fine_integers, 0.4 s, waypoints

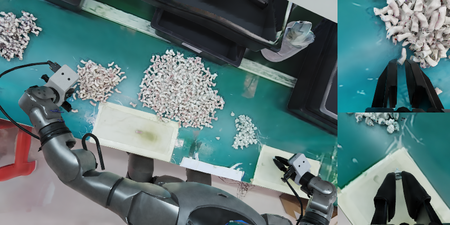R 150 -325 42, 30 43 -85, 79 -61 -2, 9. L 188 414 17, 36 -17 -92, -43 -90 1, 10. Camera 162 241 735, 6 -20 -98, 27 -94 20
14984,-32493,4163,-25100,-12320,-6949,899,18842,41374,1700,29154,-6518,5998,1005

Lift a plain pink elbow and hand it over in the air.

15006,-33689,2328,-25518,-11849,-7324,308,19505,41567,4010,29068,-6690,6313,136
